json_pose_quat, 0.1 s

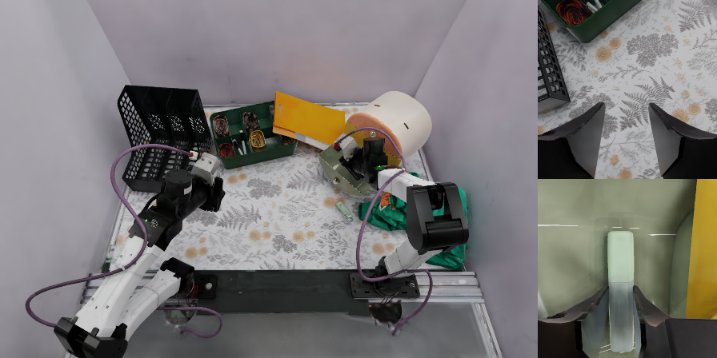R 405 -261 63, 70 21 -68, 59 -70 40, 24. L 231 194 211, 78 -38 -49, -44 -90 0, 45. Camera -185 24 955, 52 2 -86, 0 -100 -2
{"right": {"position": [0.405, -0.261, 0.063], "rotation": [0.057, 0.833, 0.381, 0.397], "gripper": 0.024}, "left": {"position": [0.231, 0.194, 0.211], "rotation": [0.115, 0.842, -0.195, 0.490], "gripper": 0.045}}

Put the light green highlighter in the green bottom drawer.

{"right": {"gripper": 0.039}, "left": {"position": [0.231, 0.193, 0.211], "gripper": 0.046}}
